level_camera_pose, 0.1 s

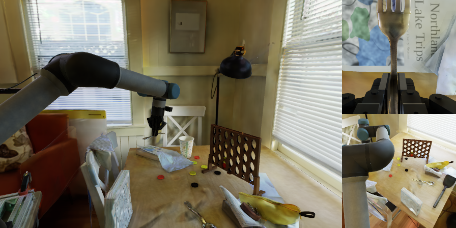R -94 352 1096, -15 99 -4, 83 11 -55, 7. Camera 501, 0 21 98, 100 0 0
R476588524485599496583511445007

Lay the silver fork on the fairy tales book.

R477597523485599496582511444000
